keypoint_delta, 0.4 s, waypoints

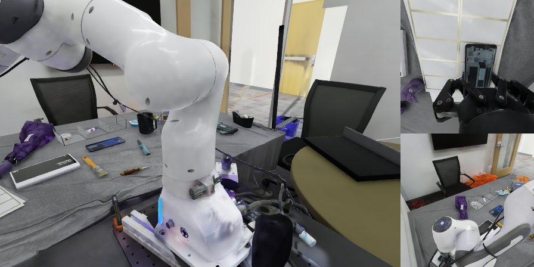R -770 422 437, -1 100 0, -45 0 -89, 76. Camera 433, 0 38 92, 100 0 0

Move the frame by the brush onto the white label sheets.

R500499503491500482512500515
